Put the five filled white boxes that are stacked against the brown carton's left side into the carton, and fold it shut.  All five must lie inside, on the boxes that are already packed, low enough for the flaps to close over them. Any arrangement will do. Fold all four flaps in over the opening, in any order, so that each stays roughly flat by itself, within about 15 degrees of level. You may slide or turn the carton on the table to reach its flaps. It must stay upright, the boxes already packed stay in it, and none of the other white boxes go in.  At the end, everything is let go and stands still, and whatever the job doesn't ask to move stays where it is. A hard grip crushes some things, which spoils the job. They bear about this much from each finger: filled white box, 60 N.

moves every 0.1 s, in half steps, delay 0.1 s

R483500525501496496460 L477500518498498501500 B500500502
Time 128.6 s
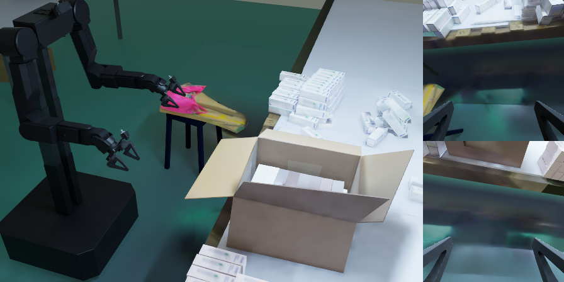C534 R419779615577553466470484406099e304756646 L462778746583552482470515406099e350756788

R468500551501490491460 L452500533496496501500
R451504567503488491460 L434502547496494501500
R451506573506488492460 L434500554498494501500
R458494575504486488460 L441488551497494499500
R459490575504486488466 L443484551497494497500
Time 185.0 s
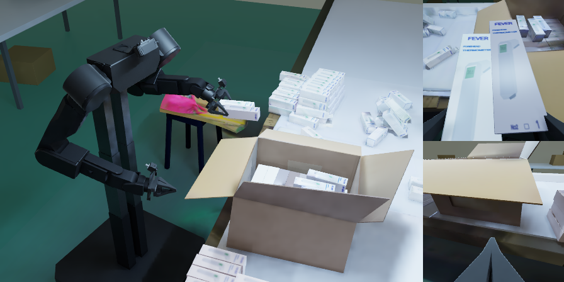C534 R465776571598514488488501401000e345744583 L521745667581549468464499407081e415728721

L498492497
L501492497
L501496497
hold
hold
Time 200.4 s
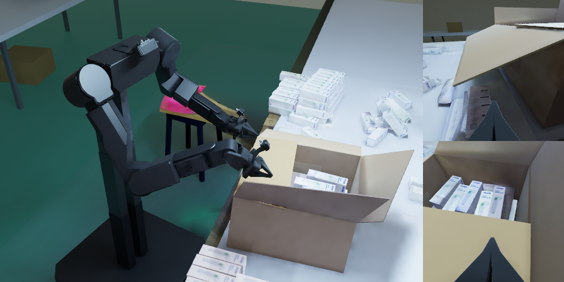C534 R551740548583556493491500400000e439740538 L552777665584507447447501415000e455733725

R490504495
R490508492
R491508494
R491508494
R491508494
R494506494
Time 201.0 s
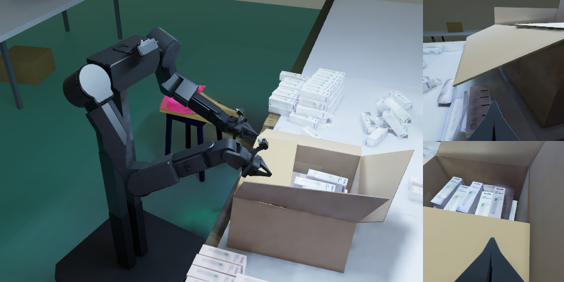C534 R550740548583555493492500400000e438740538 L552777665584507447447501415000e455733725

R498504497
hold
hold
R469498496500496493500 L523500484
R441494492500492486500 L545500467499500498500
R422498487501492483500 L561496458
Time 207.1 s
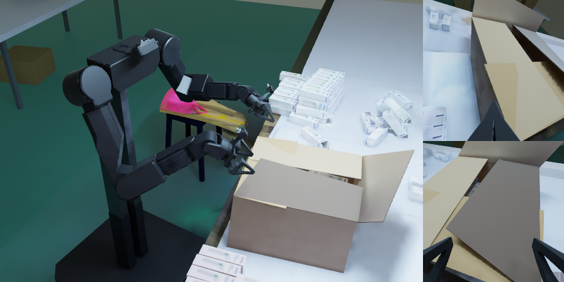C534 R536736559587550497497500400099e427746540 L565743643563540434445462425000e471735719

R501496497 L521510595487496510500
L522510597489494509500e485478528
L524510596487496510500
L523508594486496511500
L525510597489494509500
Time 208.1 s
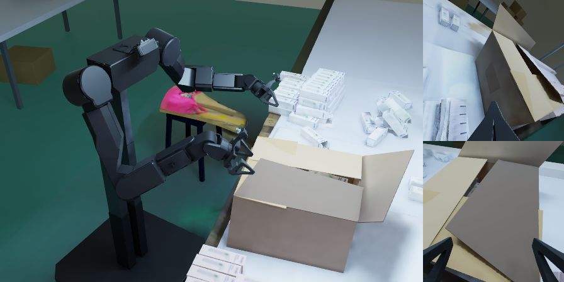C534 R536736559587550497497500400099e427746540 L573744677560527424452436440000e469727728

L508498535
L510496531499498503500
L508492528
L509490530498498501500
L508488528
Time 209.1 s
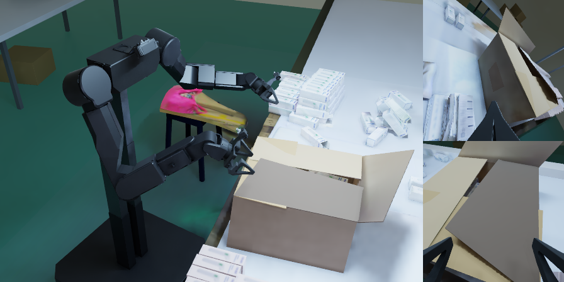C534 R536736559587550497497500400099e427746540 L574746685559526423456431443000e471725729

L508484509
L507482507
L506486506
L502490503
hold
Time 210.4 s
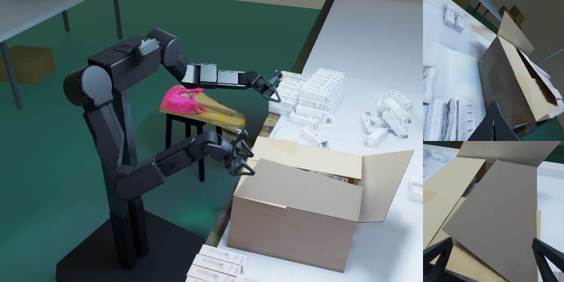C534 R536736557587550496496500400099e427746539 L578744685559525423454431443000e474724729

B513516485
B513517485
B512517485
B512517485
B512517485
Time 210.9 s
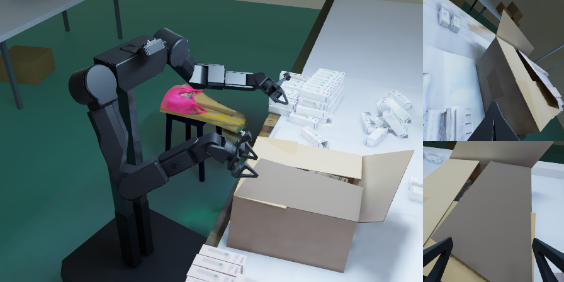C534 R539736554586550493492500400099e430746540 L585744680556525421452431445000e483724728

B513517485
B513516485
B513517485
B513517485
B512517485
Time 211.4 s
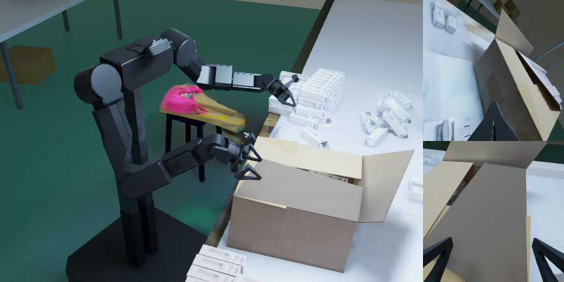C534 R542736550586550490488500401099e432746541 L593744674553525419450431447000e493724726

B512517485
B512517485
B513517485
B513517485
B513517485
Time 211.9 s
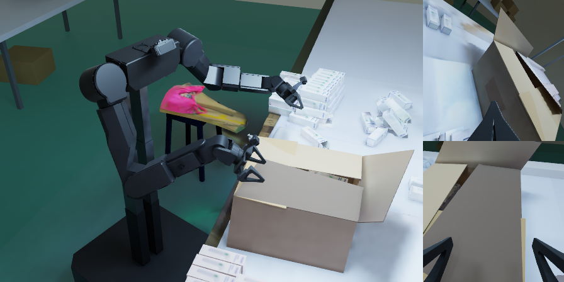C534 R545736547586550487485500401099e435746542 L600744669550525417448431449000e502724725

B513517485
B512516485
B512516485
B512516485
B512517485
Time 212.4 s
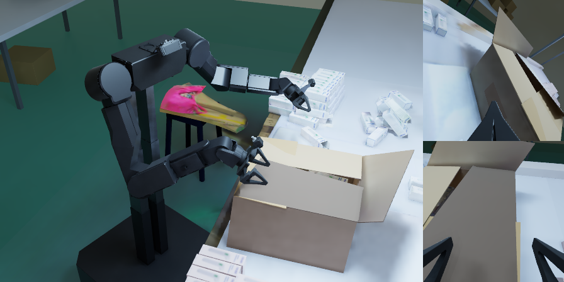C534 R548736544585550483481500402099e437746543 L608744663547525415446431451000e512724723

B513517485
B513517485
B513517485
B513517485
B512517485
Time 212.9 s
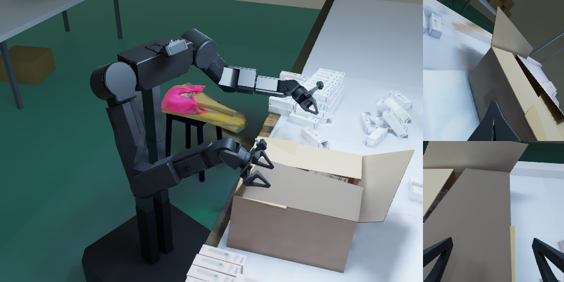C534 R550736540584550480477500403099e440746543 L614744658544525413445431453000e520724721

B512517485
B512517485
B512517485
B512517485
B512517485
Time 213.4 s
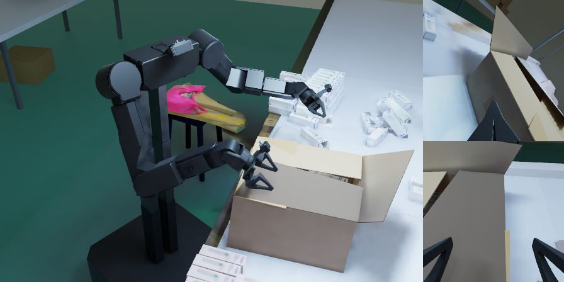C534 R553736536584550477473500404099e442746544 L621744651540525412443431455000e530724718

B512517485
B512517485
B513517485
B513517485
B513517485
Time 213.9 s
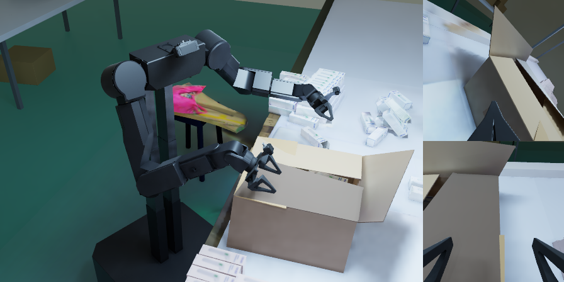C534 R555736533583550474470500405099e445746544 L627744646537525410441431457000e538724715

B512517485
B512517486
B512516485
B512516485
B512516485
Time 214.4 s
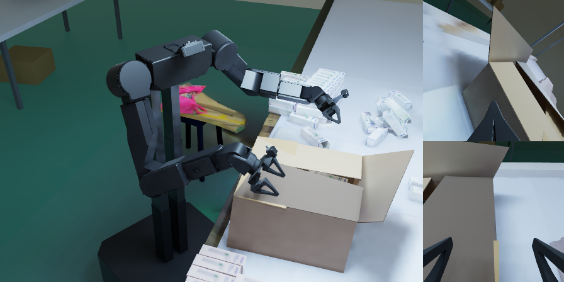C534 R557736529582550471466500406099e448746544 L634744638533525409440431459000e548724711

B512517485
B512517485
B512517485
B512517485
B512517485
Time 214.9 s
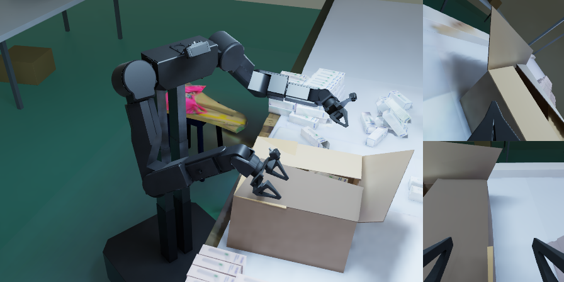C534 R559736525581550468463500407099e450746544 L639744632530525408438431461000e556724708

B512517485
B512517485
B513517485
B513517485
B513517485
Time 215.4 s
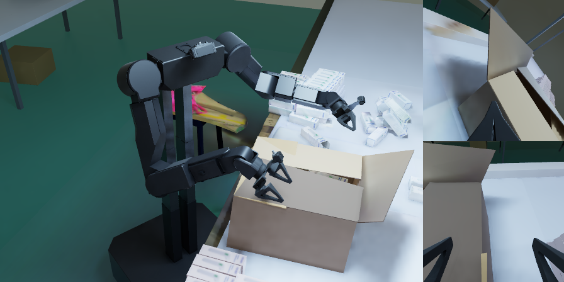C534 R561736521579550465459500409099e453746544 L646744624527525407437431464000e565724704

B512517485
B512517485
B512517485
B509513490
B506509494
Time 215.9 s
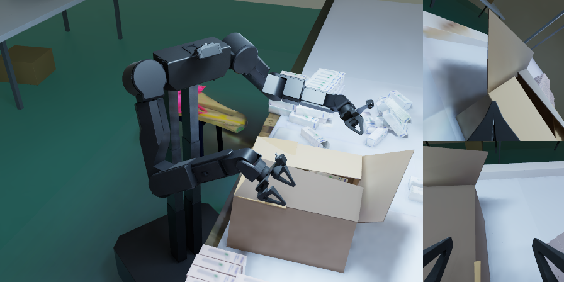C534 R562736517578550462456500410099e455746544 L651744618523525406436431466000e573724700

B503505497
hold
hold
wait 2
L520514480497502508500
L539528463494504516500
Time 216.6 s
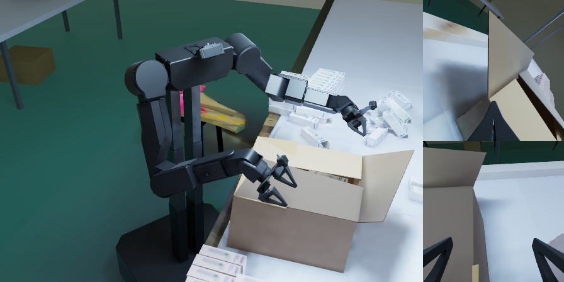C534 R563736516578550462456500410099e456746544 L652744616522524406436431467000e577724697

L558534452492502519500
L560536456492502519500
L560544460493500522500
L560544460493498522500
L546542449492498519500
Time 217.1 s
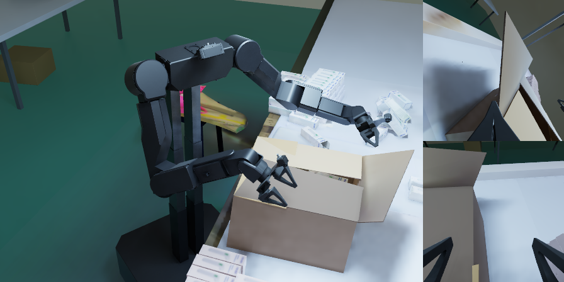C534 R563736516578550462456500410099e456746544 L665751604513520403445420476000e590724678

L532540437495498518500
L516544429495500518500
L500538423498502511500
L494528419499500509500
L484520427
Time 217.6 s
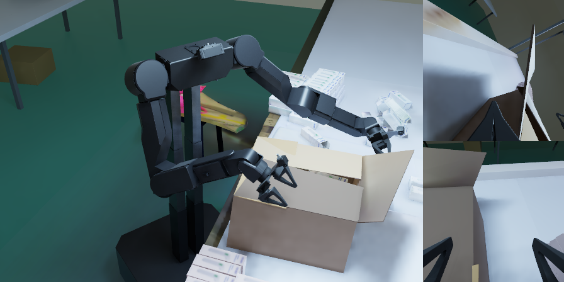C534 R563736516578550462456500410099e456746544 L671755590513518402451415478000e598723662

L484512451
L490508475
L482458491503510499500
L472410496506518499500
L443378503503528478500
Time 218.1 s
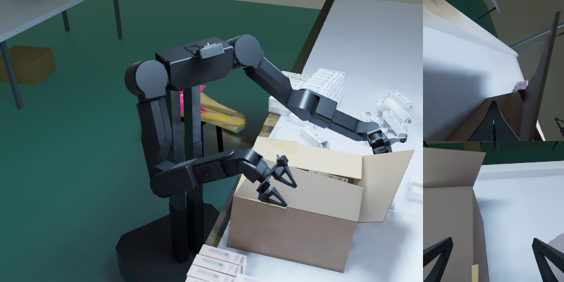C534 R563736516578550461455500410099e456746544 L667754584506522403458412477000e597724662

L435368512503530463500
L427394509501522465500
L423422507499514468500e466510562
L419450506500512474500e462516554
L418466508507510478500
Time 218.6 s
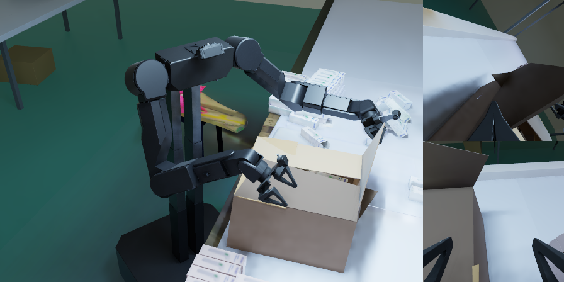C534 R563736516578550462456500410099e456746544 L654734590499526403436425480000e590723680

L412482509514510478500
L407486510517512478500
L411496511519510479500
L413506512520510477500
L415516513520510480500
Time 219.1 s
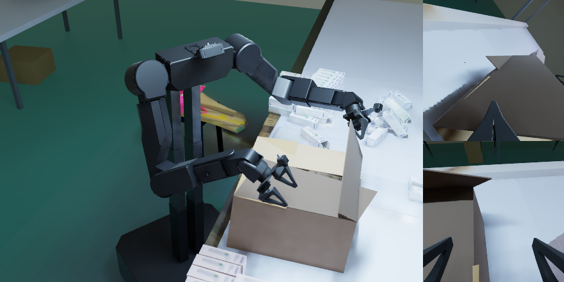C534 R563736516578550462456500410099e456746544 L639734594501539408427438472000e583723692

L420532512521506483500
L428542510520502484500
L428550510518500488500
L435564507518500491500
L441572506520502492500
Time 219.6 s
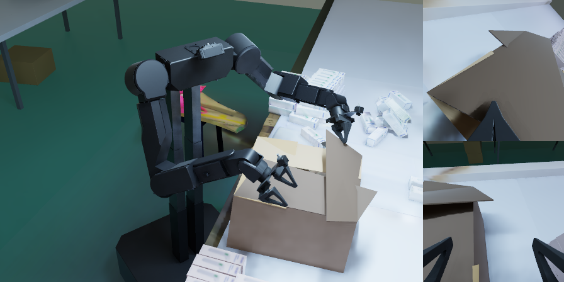C534 R563736516578550462456500410099e456746544 L625743599510557418418459461000e575723700

L451564501516502494500
L464540500507502500500e476520501
L474522500e481518497
L483480508501502496500
L486442517502504487500
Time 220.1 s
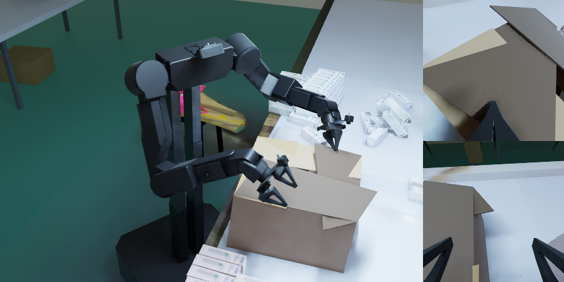C534 R563736516578550462456500410099e456746544 L620750599511563423416464459000e572724702

L487416520502506479540
L491408521501506477540
L492440512501504484540
L492480504502502494540
L492504502502502501540
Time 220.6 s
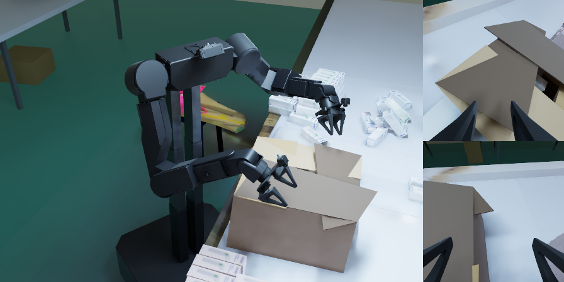C534 R563736516578550462456500410099e456746544 L619734603517561423411476461047e571720706

L493506503502502501540
L496506502502502501529
L496506502502500501516
L496506502502500501506
L496504499
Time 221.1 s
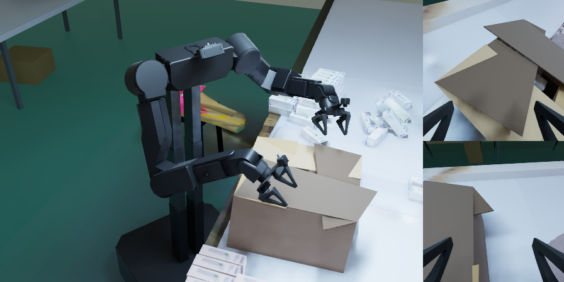C534 R563736516578550462456500410099e456746544 L619734603516562423411476461098e571720706

hold
hold
hold
hold
hold
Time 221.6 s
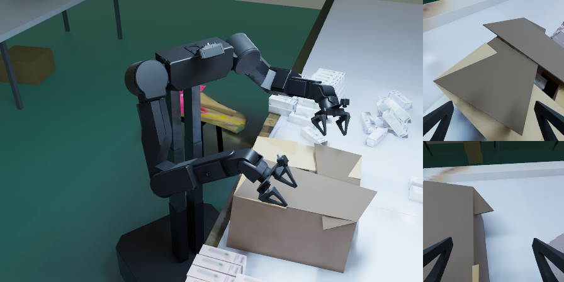C534 R563736516578550462456500410099e456746544 L618735603516562423411475462099e571720706

hold
hold
hold
hold
hold
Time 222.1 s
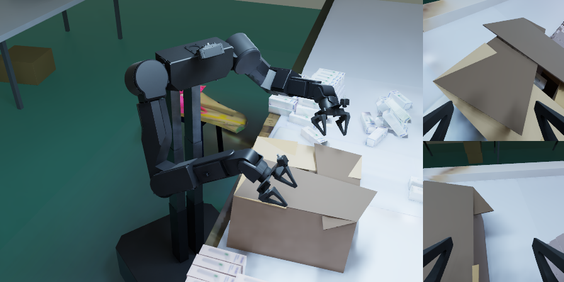C534 R563736516578550462456500410099e456746544 L618735603516562423411475462099e571720706

hold
hold
hold
hold
hold
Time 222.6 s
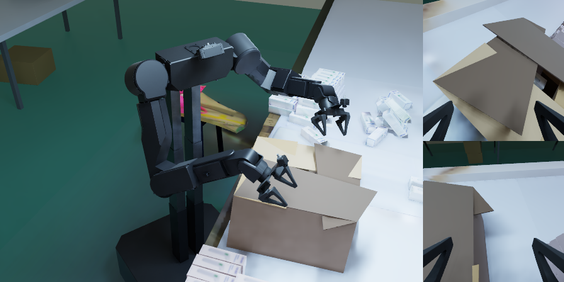C534 R563736516578550462456500410099e456746544 L618735603516562423411475462099e571720706

done
